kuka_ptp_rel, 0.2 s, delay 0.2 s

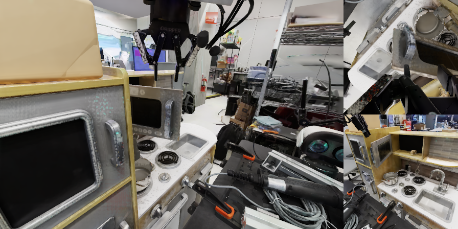R joints 17 -13 8 -139 -21 133 82, 470 154 509, 25 -20 -95, 70 72 3, 45. Camera 232 406 544, 60 -71 -36, -75 -66 5

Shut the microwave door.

PTP_REL {A1 -0.12, A2 1.53, A3 -0.17, A4 -0.89, A5 -1.16, A6 1.89, A7 1.49}
GRIP(45.7)
